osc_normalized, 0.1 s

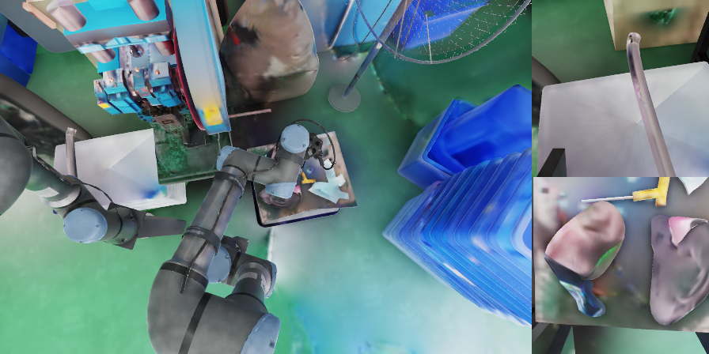R 423 -386 207, 8 -4 -100, -84 -54 -4, 88. L -60 567 379, 66 19 -72, 29 -96 0, 87. Camera 160 -364 1118, 19 6 -98, 27 -96 0

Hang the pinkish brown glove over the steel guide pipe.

[0.009, 0.010, -0.048, 0.009, 0.011, -0.043, -1.00, -0.160, -0.052, -0.004, 0.006, -0.037, 0.005, -1.00]
